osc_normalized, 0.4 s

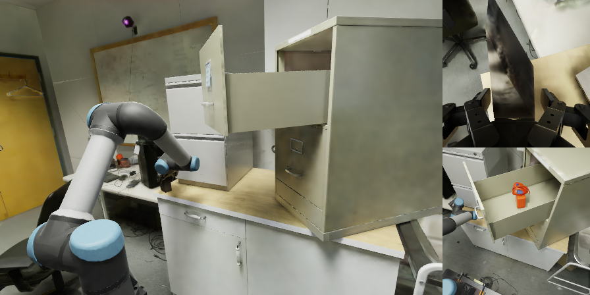R 627 439 63, 12 53 -84, 97 -24 -1, 67. Camera -228 -553 563, 81 53 -23, 54 -84 -6

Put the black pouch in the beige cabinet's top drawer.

[-0.001, 0.005, -0.005, 0.000, 0.000, 0.000, 0.36]
